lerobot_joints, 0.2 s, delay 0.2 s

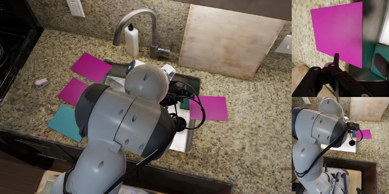R joints -38 25 21 -125 -85 129 51, 517 -298 34, 3 -74 -67, 2 67 -74, 60. Camera -3 -165 1023, 46 5 -89, 12 -99 0
{"j1.pos": -37.9, "j2.pos": 24.7, "j3.pos": 21.4, "j4.pos": -124.7, "j5.pos": -84.7, "j6.pos": 128.5, "j7.pos": 50.8, "grip.pos": 75}

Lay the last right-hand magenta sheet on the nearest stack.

{"j1.pos": -35.2, "j2.pos": 28.7, "j3.pos": 18.8, "j4.pos": -124.6, "j5.pos": -94.5, "j6.pos": 123.9, "j7.pos": 55.8, "grip.pos": 75}
